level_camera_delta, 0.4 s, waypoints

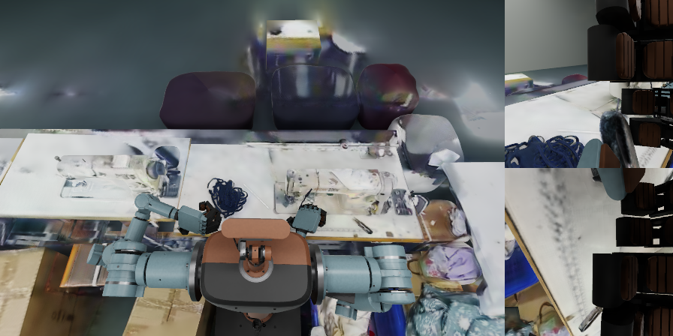R 258 1247 491, 47 88 -1, -67 35 -65, 2, tips -71 -87 91, -68 -96 102, -44 -102 96, -14 -82 62, 5 -92 53. L -190 1063 440, 34 43 84, 93 -26 -25, 19, tips -70 83 99, -73 117 109, -46 116 103, -12 83 62, 8 92 54. Camera 1276, -2 85 53, 100 2 0

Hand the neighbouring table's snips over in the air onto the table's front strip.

R500500500503500502501t500500500i500500500l500500500 L592479479522557492493t500500500i500499500m500500500r500500499l500500499
